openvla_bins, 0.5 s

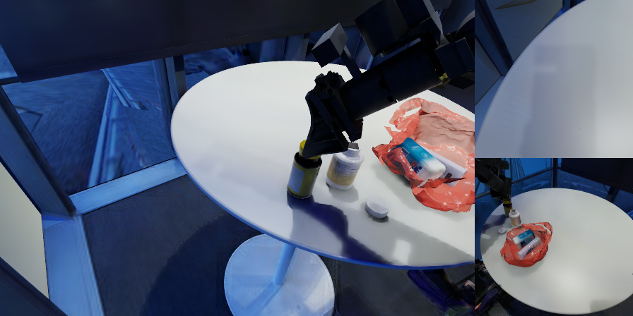R 129 -19 446, -68 33 65, 41 -57 71, 36. Camera 371, 4 -77 -64

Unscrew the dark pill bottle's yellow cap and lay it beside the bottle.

126 127 129 130 72 80 0
